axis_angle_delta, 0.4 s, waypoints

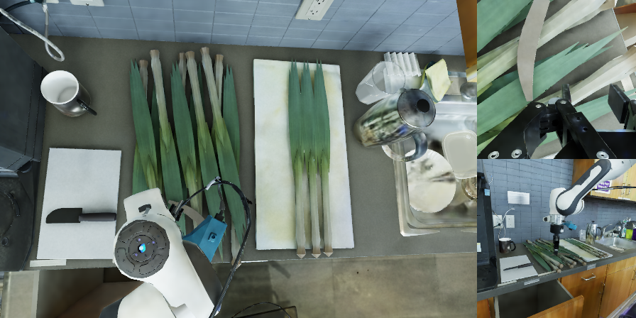R 462 201 221, 0 -1 -100, -82 58 -1, 44. Camera 489 141 998, 15 -16 -97, -16 -98 14

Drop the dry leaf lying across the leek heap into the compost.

position: 3.8 -7.2 -0.5; rotation: 0.04 0.00 -1.00 11.9; gripper: 4.4
